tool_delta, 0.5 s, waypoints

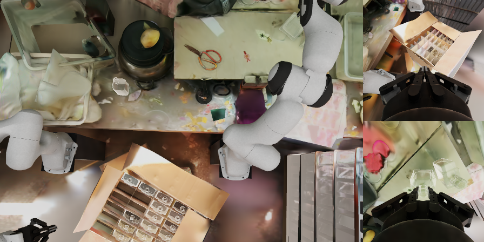R 567 1148 691, -13 99 -10, 73 3 -68, 26. L -531 1155 -253, 51 85 12, 22 0 -98, 1. Camera 1456, 0 99 17, 100 0 0

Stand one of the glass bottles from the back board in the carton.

R489499431499500499474 L500500500500500500499
